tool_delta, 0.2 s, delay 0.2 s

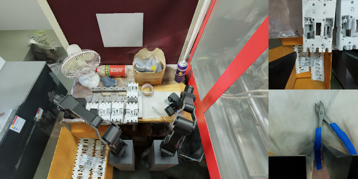R 254 958 447, -22 94 24, 79 3 61, 11. L -315 820 327, 4 99 17, 100 -3 -6, 80. Camera 978, -2 85 53, 100 2 0

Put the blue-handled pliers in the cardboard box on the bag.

R543483432498499506489 L500500500500500500501
